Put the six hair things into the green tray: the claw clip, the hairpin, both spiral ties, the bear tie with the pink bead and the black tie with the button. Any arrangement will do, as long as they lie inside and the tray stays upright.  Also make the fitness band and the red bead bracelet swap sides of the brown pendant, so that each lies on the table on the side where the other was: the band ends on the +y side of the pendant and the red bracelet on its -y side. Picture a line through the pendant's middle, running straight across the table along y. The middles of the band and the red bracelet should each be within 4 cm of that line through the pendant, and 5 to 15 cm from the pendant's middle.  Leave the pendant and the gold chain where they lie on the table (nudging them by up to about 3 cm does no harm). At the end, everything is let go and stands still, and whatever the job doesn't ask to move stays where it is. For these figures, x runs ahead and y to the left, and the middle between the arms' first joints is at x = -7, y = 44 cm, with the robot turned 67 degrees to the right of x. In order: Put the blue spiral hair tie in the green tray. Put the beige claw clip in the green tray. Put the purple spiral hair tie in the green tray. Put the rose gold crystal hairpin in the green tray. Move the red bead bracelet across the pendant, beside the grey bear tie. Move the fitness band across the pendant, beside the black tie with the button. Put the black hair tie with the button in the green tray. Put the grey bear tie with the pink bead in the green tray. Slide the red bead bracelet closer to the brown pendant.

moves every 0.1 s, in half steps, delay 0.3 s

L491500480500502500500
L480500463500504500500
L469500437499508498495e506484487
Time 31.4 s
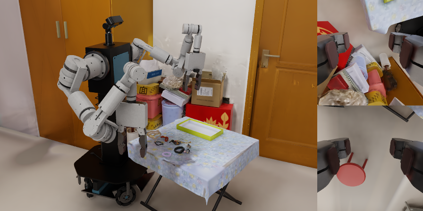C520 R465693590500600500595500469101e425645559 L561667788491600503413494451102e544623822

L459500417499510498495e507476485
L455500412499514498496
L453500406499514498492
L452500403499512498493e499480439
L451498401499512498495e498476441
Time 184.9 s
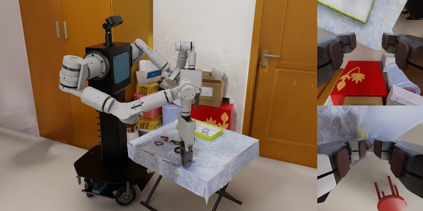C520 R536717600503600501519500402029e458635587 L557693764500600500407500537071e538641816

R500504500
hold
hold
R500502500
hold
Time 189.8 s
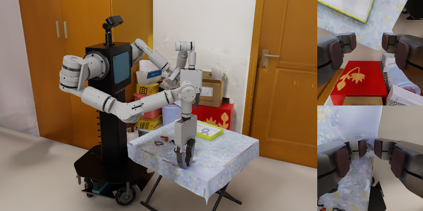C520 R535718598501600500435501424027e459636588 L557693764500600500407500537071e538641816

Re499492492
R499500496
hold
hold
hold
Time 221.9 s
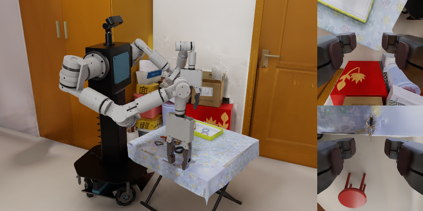C520 R525713594500600500572500431080e454637582 L557693764500600500407500537071e538641816

hold
hold
hold
hold
hold
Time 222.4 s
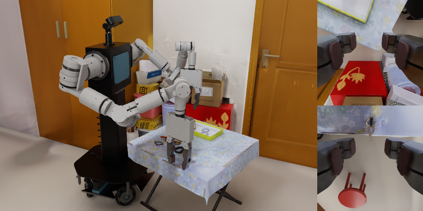C520 R525713594500600500572500431081e454637582 L557693764500600500407500537071e538641816

hold
hold
hold
hold
hold
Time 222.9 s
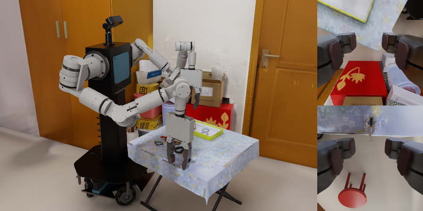C520 R525713594500600500572500431081e454637582 L557693764500600500407500537071e538641816

hold
hold
hold
hold
hold
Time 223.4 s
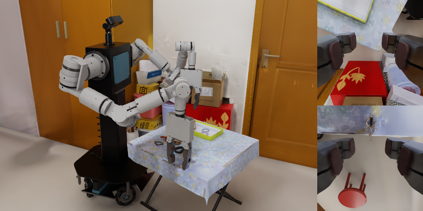C520 R525713594500600500572500431082e454637582 L557693764500600500407500537071e538641816

hold
hold
R507502508500498500481
R516504515500498500480
R522506524500498500480
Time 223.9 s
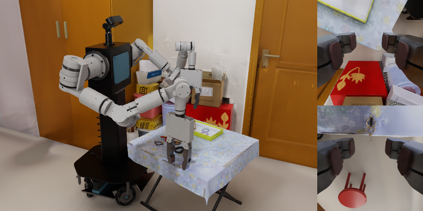C520 R525713594500600500572500431082e454637582 L557693764500600500407500537071e538641816

R525508529500498500484
R524512525500500500489
R518514521500500500479
R512514515501500502489
R507514508500500500493
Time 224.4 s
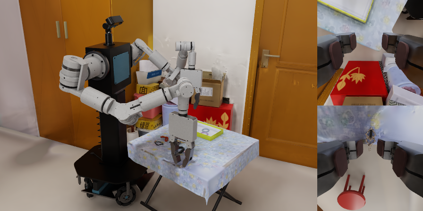C520 R530715600500600500573500432034e457635586 L557693764500600500407500537071e538641816

R503508503500500500505
hold
hold
hold
hold
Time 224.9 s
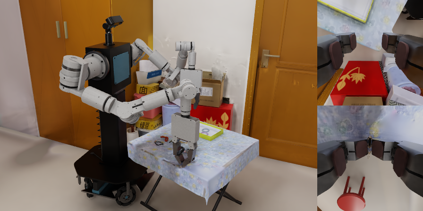C520 R533717602500600500573500432013e459635589 L557693764500600500407500537071e538641816

hold
R500502500
R498506501
R498504501
R500504500
R500504500
R500504500
R500504500
R500504500
R500504500
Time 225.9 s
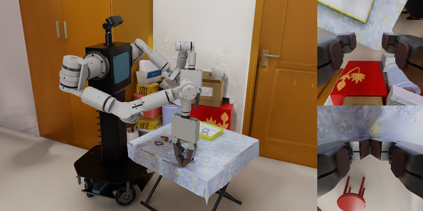C520 R533718602500600500573500432013e459635589 L557693764500600500407500537071e538641816

hold
R498502501
R498502501
R499504498
hold
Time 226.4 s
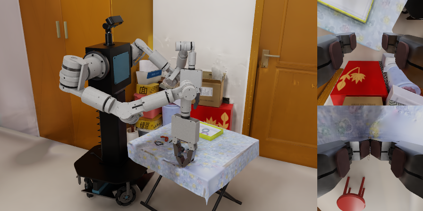C520 R533719602500600500573500432013e459635589 L557693764500600500407500537071e538641816

R500504500
hold
R498502501
R498502501
R500504500
R500500500
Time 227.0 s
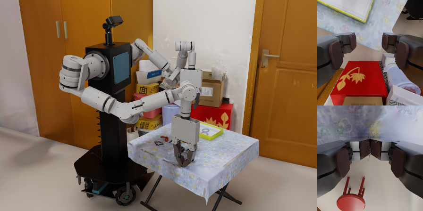C520 R533720602500600500573500432013e459636589 L557693764500600500407500537071e538641816

R500500500
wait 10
R497502499
R497502497
R497500497
R497500497
R497502497
R497502497
R496500495
R494500496
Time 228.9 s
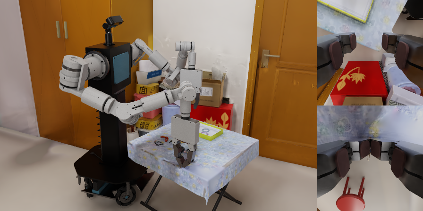C520 R533720602501600500573500432013e458636588 L557693764500600500407500537071e538641816

R495500498
R497502499
R497502497
R497500497
R497500497
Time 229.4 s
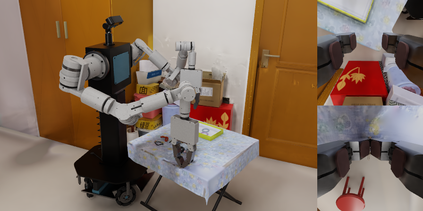C520 R532720601500600500573500432013e458637588 L557693764500600500407500537071e538641816

hold
hold
hold
hold
hold
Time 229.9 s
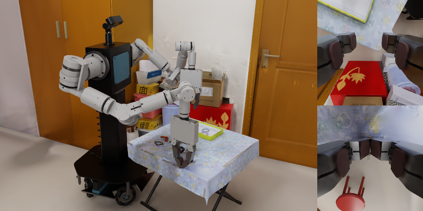C520 R532720600500600500573500432013e457637587 L557693764500600500407500537071e538641816

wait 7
R500494500
R500490500
R502484499500500500508
R500480500500500500508
R486480486500500500512
R472482470500500500512
R475490471
R482496479500500500506
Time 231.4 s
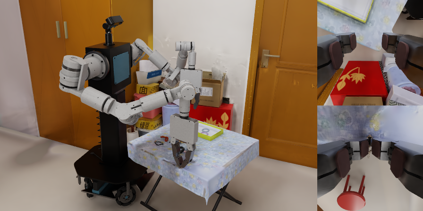C520 R530717599499600500573500432024e457636587 L557693764500600500407500537071e538641816

R490500489
hold
hold
R500500500500500500506
R500500500
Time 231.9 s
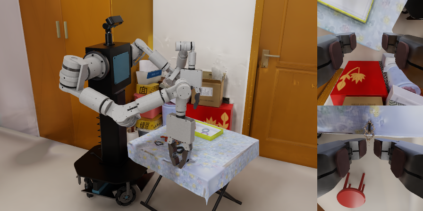C520 R526715594500600499573500432026e454637582 L557693764500600500407500537071e538641816

hold
hold
R500500500500500500505
hold
hold
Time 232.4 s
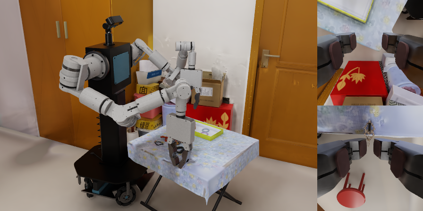C520 R526715594500600499573500432030e454637582 L557693764500600500407500537071e538641816

hold
R500500500500500500506
hold
hold
hold
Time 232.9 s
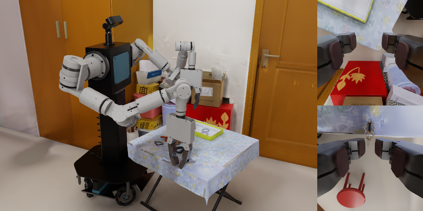C520 R526715594500600499573500432033e454637582 L557693764500600500407500537071e538641816

R500500500500500500505
hold
hold
hold
R500500500500500500505
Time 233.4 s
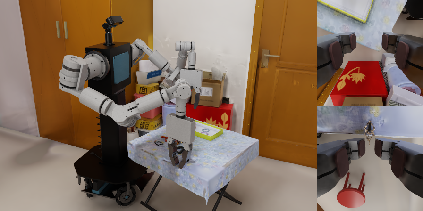C520 R526715594500600499573500432029e454637582 L557693764500600500407500537071e538641816

hold
hold
R500500500500500500505
R500500500500500500505
hold
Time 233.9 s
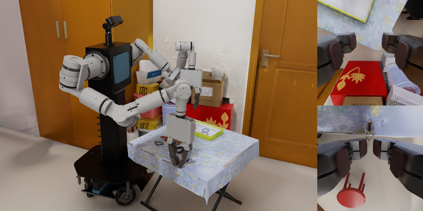C520 R526715594500600499573500432027e454637582 L557693764500600500407500537071e538641816

hold
R500500500500500500505
hold
hold
hold
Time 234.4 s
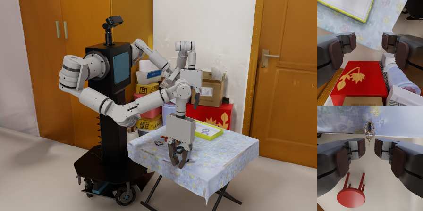C520 R526715594500600499573500432032e454637582 L557693764500600500407500537071e538641816

R500500500500500500506
hold
hold
hold
R500500500500500500506
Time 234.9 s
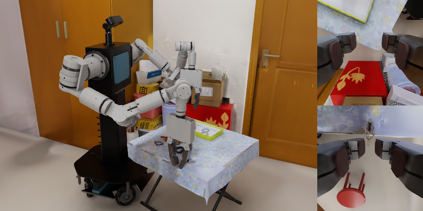C520 R526715594500600499573500432031e454637582 L557693764500600500407500537071e538641816

hold
hold
hold
R500500500500500500506
hold
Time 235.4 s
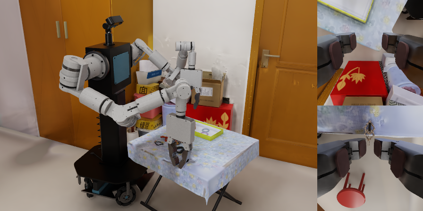C520 R526715594500600499573500432026e454637582 L557693764500600500407500537071e538641816

hold
hold
R500500500500500500506
hold
hold
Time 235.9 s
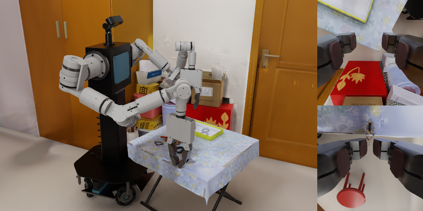C520 R526715594500600499573500432029e454637582 L557693764500600500407500537071e538641816

hold
R500500500500500500506
hold
hold
hold
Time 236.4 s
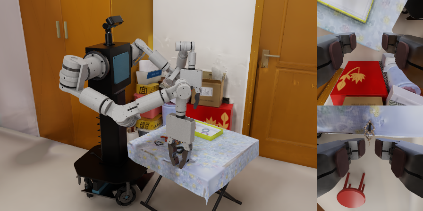C520 R526715594500600499573500432033e454637582 L557693764500600500407500537071e538641816

R500500500500500500506
hold
hold
hold
R500500500500500500506
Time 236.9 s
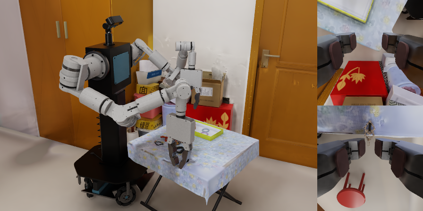C520 R526715594500600500573500432030e454637582 L557693764500600500407500537071e538641816

R500500500
R497502499499502498500
R496502499
R495504498500502500508
R495502498
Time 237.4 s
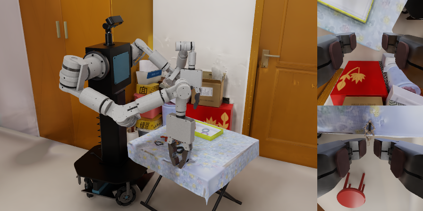C520 R526715594500600499573500432026e454637582 L557693764500600500407500537071e538641816

R496502499502502499500
R496502499
R496504499500502500506
hold
R500502500
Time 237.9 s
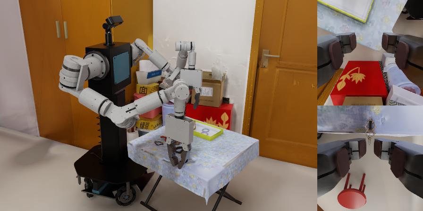C520 R525715594501600500572499431031e453639581 L557693764500600500407500537071e538641816

R500504500
R498506501500502500506e498510505
R500506500
hold
R498502501
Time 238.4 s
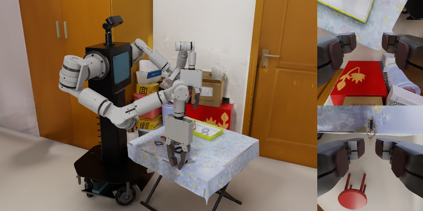C520 R524716593501600500571500430035e452639581 L557693764500600500407500537071e538641816

R498504501500500500505
R500506500
R500506500
hold
R500502500500500500505
